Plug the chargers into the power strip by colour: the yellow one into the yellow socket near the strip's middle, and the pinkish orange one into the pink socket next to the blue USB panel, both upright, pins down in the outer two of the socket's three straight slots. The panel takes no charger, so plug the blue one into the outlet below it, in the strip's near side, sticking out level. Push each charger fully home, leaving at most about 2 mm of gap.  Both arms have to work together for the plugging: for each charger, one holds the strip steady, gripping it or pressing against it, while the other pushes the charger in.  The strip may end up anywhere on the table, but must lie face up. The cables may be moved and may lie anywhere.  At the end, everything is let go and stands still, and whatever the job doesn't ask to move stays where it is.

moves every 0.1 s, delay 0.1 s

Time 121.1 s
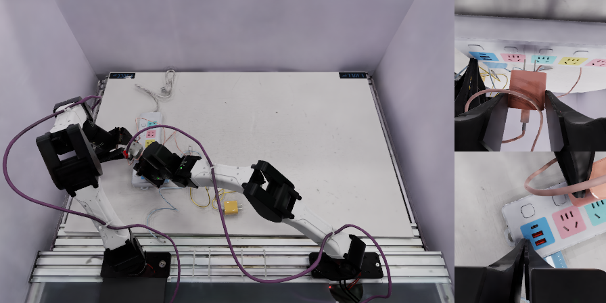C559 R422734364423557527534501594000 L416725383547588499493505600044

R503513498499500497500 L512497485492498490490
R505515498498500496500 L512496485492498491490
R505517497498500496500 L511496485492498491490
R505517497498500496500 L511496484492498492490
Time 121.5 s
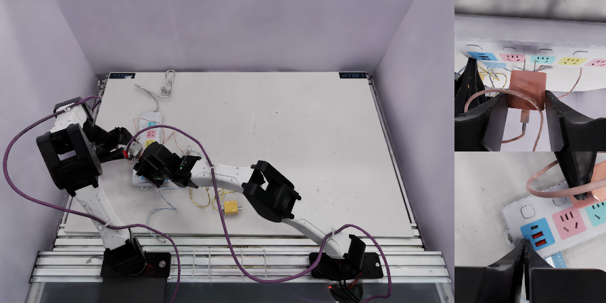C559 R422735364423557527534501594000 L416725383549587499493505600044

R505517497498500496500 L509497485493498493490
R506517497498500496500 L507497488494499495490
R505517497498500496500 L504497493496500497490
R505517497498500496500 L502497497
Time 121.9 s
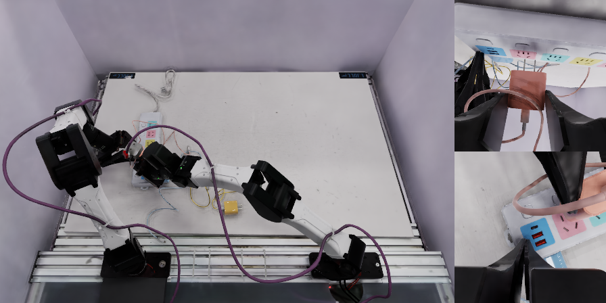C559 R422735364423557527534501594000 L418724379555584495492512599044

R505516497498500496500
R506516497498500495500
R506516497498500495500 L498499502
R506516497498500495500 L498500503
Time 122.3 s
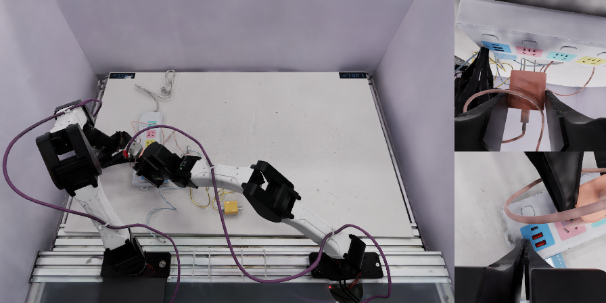C559 R422735364422557528534501594000 L419724378556583493492514599044

R507515497498500495500 L498500503
R507515496498500495500 L498500503
R507515497498500495500 L498499502
R507515497498500495500 L499499502
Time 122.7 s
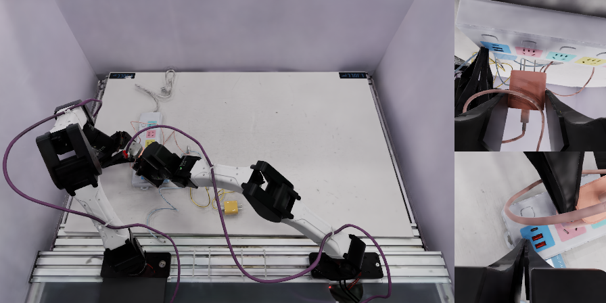C559 R422735364422557528534501594000 L419724379555583493492513599044

R507515497498500495500
R507515497498500495500
R507515497498500495500
R507515497498500495500 L500503499502501501490
R507515497498500495500 L500505498503503501490
R507515497498500495500 L501508497505504501490
R507515496498500495500 L502510494505505501490
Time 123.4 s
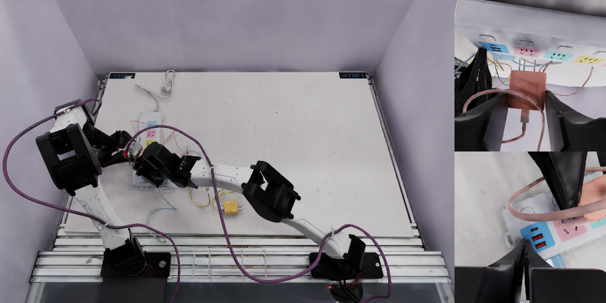C559 R422735364422557528534501594000 L418724379555583495493511599044

R507515497498500495500 L503509493504504501490
R507515497498500495500 L502505495503503501490
R507515497498500495500 L501501497503502501490
R507515496498500495500 L501500498503502501490
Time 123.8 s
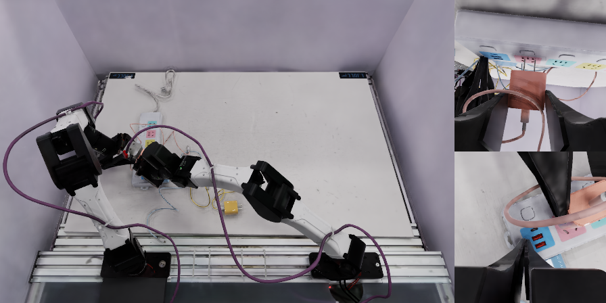C559 R422735364422556528534501594000 L419727378555583494495510599044

R507515497498500495500 L501500497
R507515497498500495500 L501500497
R507515496498500495500 L501499497
R507515497498500495500 L501498498
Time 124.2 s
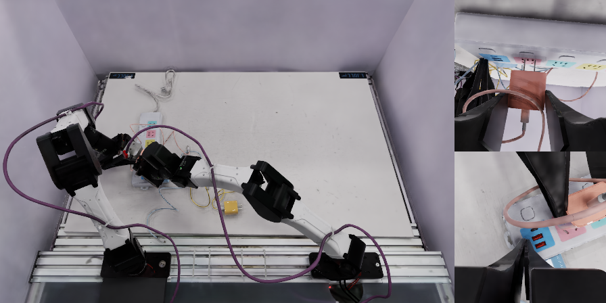C559 R422735364422556528534501594000 L419727378555583495496509600044

R507515497498500495500 L500498499
R507515496498500495500
R507515496498500495500
R507515496498500495500
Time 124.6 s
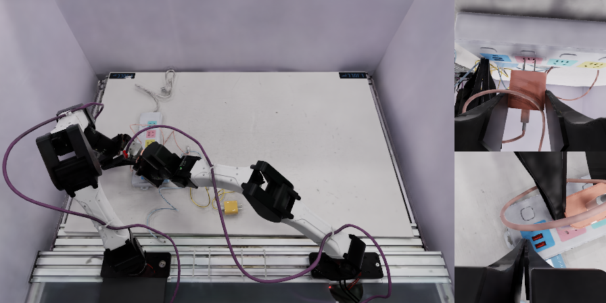C559 R422735364422556528534501594000 L419727378555584496496508600044

R507515497498500495500
R507515497498500495500
R507515496498500495500
R507515497498500495500 L500500499
R507515497498500495500
R507515497498500495500
R507515497498500495500
R507515496498500495500
R507515497498500495500
R507515497498500495500
R507515497498500495500
R507515496498500495500
R507515496498500495500 L501502499499500500490
R507515497498500495500 L501504499498500499490
R507515497498500495500 L501505499
R507515496498500495500 L501506499497500499490
R507515497498500495500 L501506499
R507515496498500495500 L501506499
R507515497498500495500 L500505499
R507515497498500495500 L500505499
R507515497498500495500 L501505500
R507515496498500495500 L501505500
R507515496498500495500 L501504500
R507515497498500495500 L499502500
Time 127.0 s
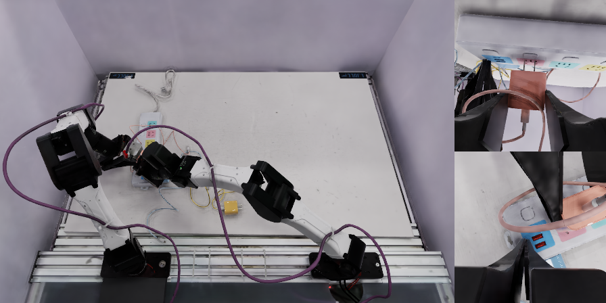C559 R422735364422556528534501594000 L419728377555583494497509600044

R507515497498500495500
R507515497498500495500
R507515497498500495500
R508515497498500495500
R507515496498500495500 L497508499500500503490
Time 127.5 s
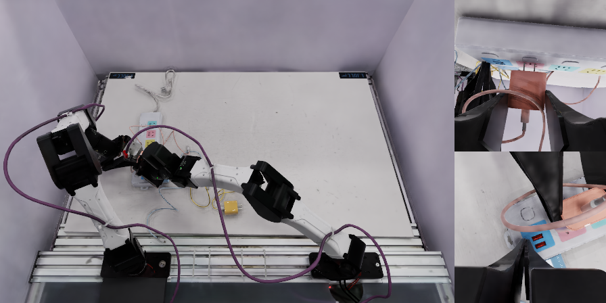C559 R422735364422556528534501594000 L419728377555583494497510599044

R508515497498500495500 L495517498501501505490
R508515497498500495500 L491526498500502508490
R508515497498500495500 L488533497500502510490
R508515496498500495500 L488532497499502509490
R508515496498500495500 L485535496498502511490
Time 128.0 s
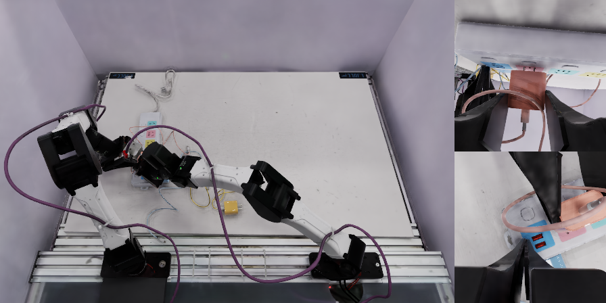C559 R422735364422556528534501594000 L419730377554584494497510600043

R508515496498500495500 L483539496498503513490
R508515497498500495500 L481542494497503514490
R508515497498500495500 L479544494497503515490
R508515497498500495500 L478546494496504516490
R508515497498500495500 L477548493496504517490
R508515497498500495500 L475550493496504518490
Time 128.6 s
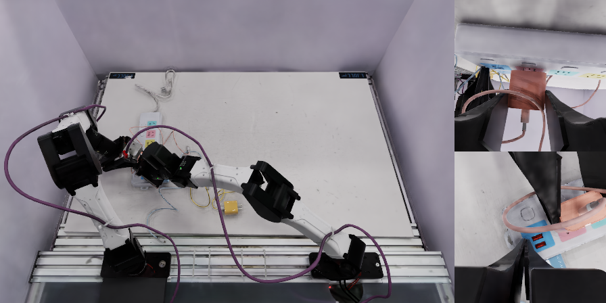C559 R421735364422556528534501594000 L419731377554584493498509600044

R508514497498500495500 L473549492496504519490
R508514497498500495500 L473549492496504519490
R508514497498500495500 L473549492496504519490
R508514497498500495500 L473549492496504519490
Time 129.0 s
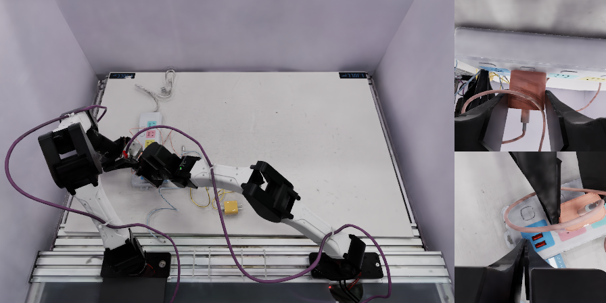C559 R421735364422556528534501594000 L419731377554584493498509600043

R508514497498500495500 L473549492496504519490
R508514497498500495500 L473549492496504519490
R508514497498500495500 L473549492496504519490
R508514497498500495500 L473549492496504519490
R508514497498500495500 L473549492496504519490
R508514497498500495500 L473549492496504519490
R509491497498500496500 L481535494497503514490
R510468496499500497500 L488522496498502510490
R518448502 L496508498499501505490
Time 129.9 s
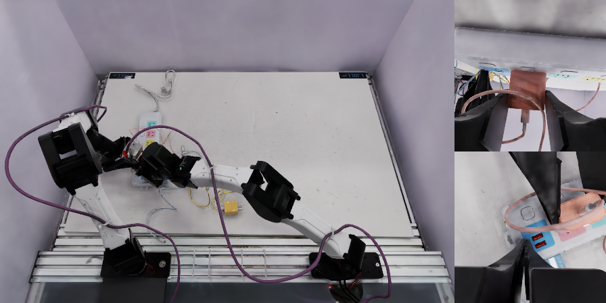C559 R422735364422557528534501594000 L419731377554584493498509600043

R525428508500501499500 L503495500500500501490
R522429509 L501496501500500501519
R511431511503500505500 L500497501500499501519
R501430514506500510500 L500497501500499502519
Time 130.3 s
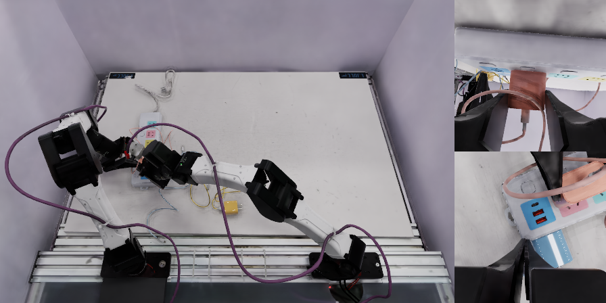C559 R430735362431568524535503594000 L419731377553584492498510599059

R504422520507500512500 L500498502
R499419520508500515500 L500498503
R496417521509500516500 L500498504
R493418519509499517500 L501498504
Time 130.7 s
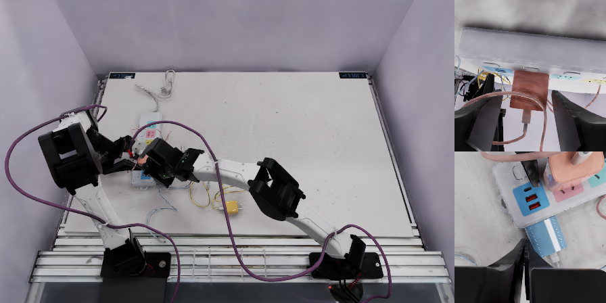C559 R433734363434571524537503593000 L419731377553584491497512599061

R490424514509499516500 L501498504
R489427512508498516500 L500498504
R489428512508498516500 L500498503
R489430512508499515500 L499498503
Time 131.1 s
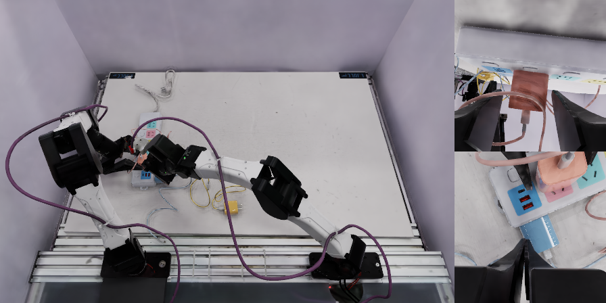C559 R433731364432569524536502593000 L419731377553585491497512599061

R499427517508500514500 L499497502
R510432521507500511500 L500498501
R511450516505500507500
R520465517502501503500 L492489500
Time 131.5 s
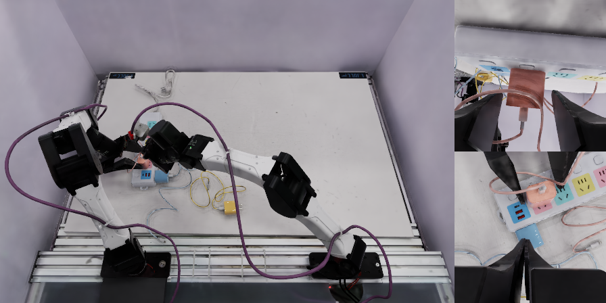C559 R434711370425559529536500593000 L419730378552585494497510599061

R526480515 L483479500
R533486514499500497500 L475469500
R528490509499500497500 L479474498
R530484510499501497500 L484478492498505500500
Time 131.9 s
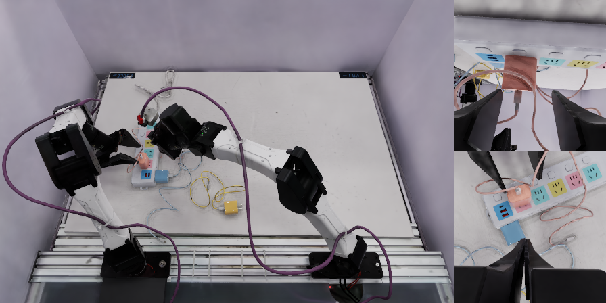C559 R442706376425559531538499593000 L413723381551586499495505600061

R532483509 L492482488497509502500
R538484509499500497500 L492478490499511504500
R532489508499500497500 L493484491499509504500
R533489509499501497500 L497488490499511505500
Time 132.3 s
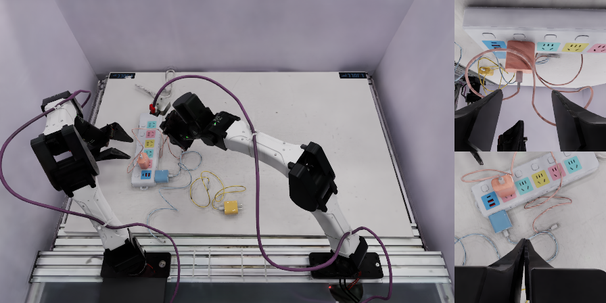C559 R452701381426559533540499592000 L411717381548588497500503600061

R533491507498500497500 L500491489500513507500
R540493506497500496500 L501489491503515510500
R533495504498500496500 L501490493503512508500
R535492505498500497500 L501489494504513509500
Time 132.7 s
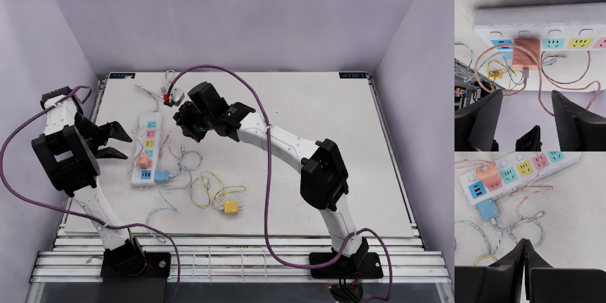C559 R462697385428560534541498591000 L412715379542591494510502600061

R535493503498500497500 L500490494504513510500
R541495502497500497500 L500491495505515511500
R533497501497500497500 L500492496504512509500
R535495501498500497500 L499492497505513510500
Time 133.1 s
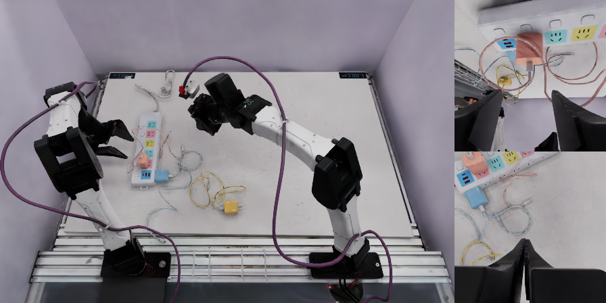C559 R473694388429561535543498590000 L413712378534594494520499598061

R535495499498499497500 L497493498505513511500
R542497497497499497500 L497493498506515512500
R534498497497500497500 L497495500505512510500
R536497497497500498500 L497494500506512510500
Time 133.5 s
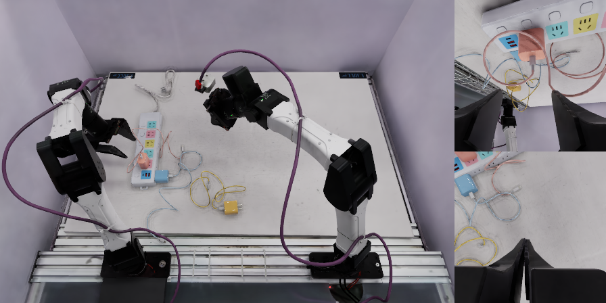C559 R484691390431562537545497589000 L414709377526596496530496595061

R535498494497500498500 L496494500506512511500
R542501492495500497500 L496494501507514513500
R533501493496500497500 L497495500506512511500
R534499492496500498500 L496496500505512511500
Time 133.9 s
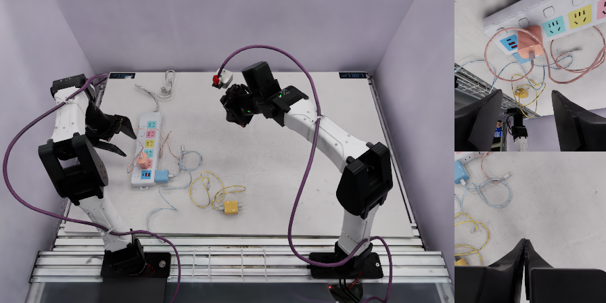C559 R496688391432562539547497588000 L415706377517599500540493592061

R534502488496499498500 L495497499505512511500
R542504486495499498500 L496497499505514513500
R534503489496500498500 L496499499504512510500
R533501488496500499500 L496496501504512511500
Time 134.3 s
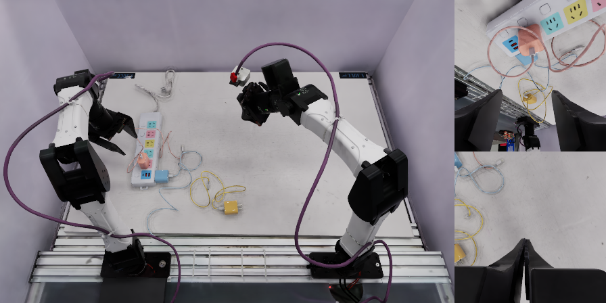C559 R508686390433563540549496587000 L416703376510599504549492587061

R532503484496499499500 L495496501505512512500
R539506480494499499500 L495495501505513514500
R532506484495500499500 L496496502505511512500
R531505482495500499500 L495493502505511512500
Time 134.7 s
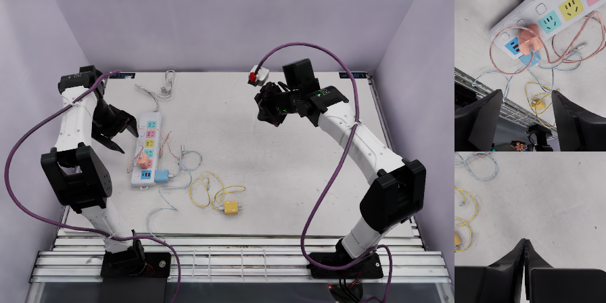C559 R519684388434563542551496586000 L417700376502600509558492581061

R529507479495499499500 L493494502505511513500
R536509475494500499500 L494493503506513514500
R530509480494500499500 L494495503505511512500
R529508477495500500500 L495494504505511512500
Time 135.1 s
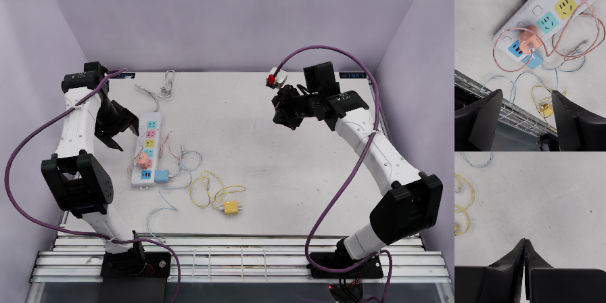C559 R530683384435563544553496585000 L418697376494599515566493575061

R527509474494499501500 L496494504506512512500
R533513469493500501500 L498493504506514513500
R526510476494500501500 L498495504505511511500
R523511473494500501500 L499494506506512510500
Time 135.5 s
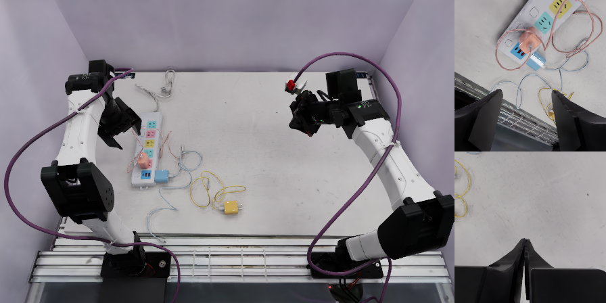C559 R540683378437562546556496583000 L419693375489597521574494567061

R521513469494499502500 L501496506506513510500
R528517464493500502500 L504497506506515510500
R521514471494500502500 L503498507506513509500
R518513469494500503500 L504498508506513507500
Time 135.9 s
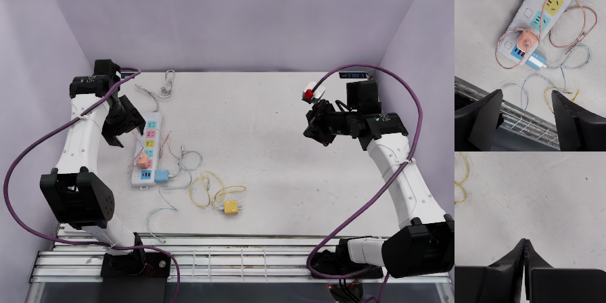C559 R549684371438561549559495581000 L422691374487595528582494558061

R516517466494500504500 L506500508506514506500
R522522459493501505500 L511501508506517506500
R515517467493500504500 L508502509505514505500
R510517465495500505500 L511502509505515503500
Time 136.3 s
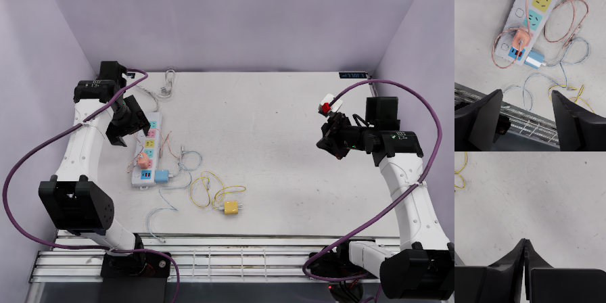C559 R557686362439559553563495578000 L426690374488594533588494546061

R507520463495500506500 L513504510505515502500
R511527456494502507500 L518506508505518501500
R507519466494501506500 L515505508505515501500
R498513478494498505500 L520505508506518499500
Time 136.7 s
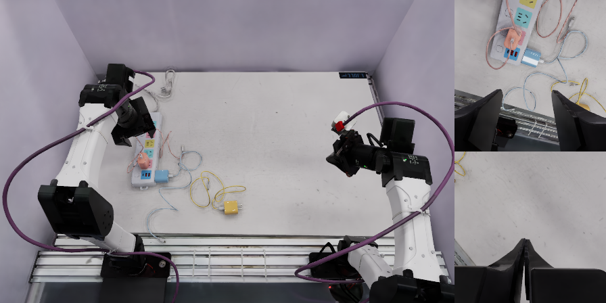C559 R563690353441556558567494574000 L430691373493593537594494534061

R492511489493495505500 L525507508507521497500
R492512492491496505500 L533509505507526496500
R493512493491497505500 L538509504508529496500
R493512493491497505500 L538507504509530495500
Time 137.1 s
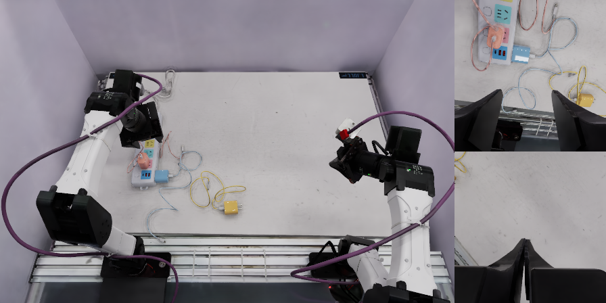C559 R562689351440555557565493575000 L438693371504592540598489516061

R494510494492498504500 L538506504509530495500
R495507496495499503500 L537506503510530495500
R497502497 L538506502510530495500
R498499498 L538507500511530495500
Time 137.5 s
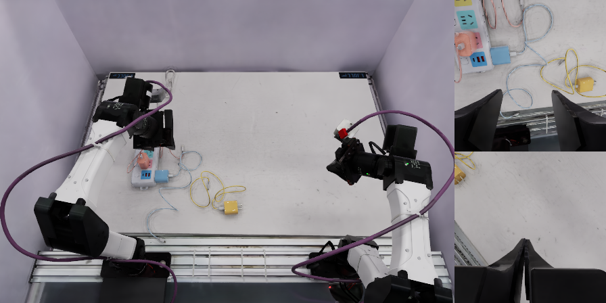C559 R561693350437558552564502576000 L448695368520589541598484489061

R499498499 L538506499512530494500
R499498500 L537505498512530494500
L537504497513530493500
L537503496513530493500
